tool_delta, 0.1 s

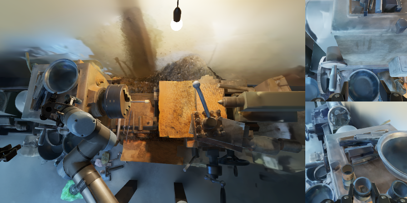R -498 644 134, -73 61 30, 36 -3 93, 29. L -752 683 -40, 2 88 48, 100 0 -3, 50. Camera 1051, -11 97 24, 99 11 0

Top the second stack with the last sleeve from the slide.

R512498507501501503472 L500500500500500500501
